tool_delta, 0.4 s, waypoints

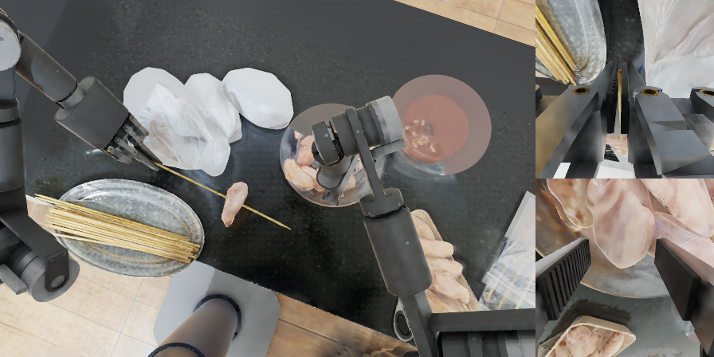R 166 789 135, 27 96 2, 45 -14 88, 51. L -226 722 159, 40 84 -35, 43 16 89, 3. Camera 832, 0 99 17, 100 0 0

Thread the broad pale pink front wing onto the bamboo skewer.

R500500505500499500498 L500500500500500500497
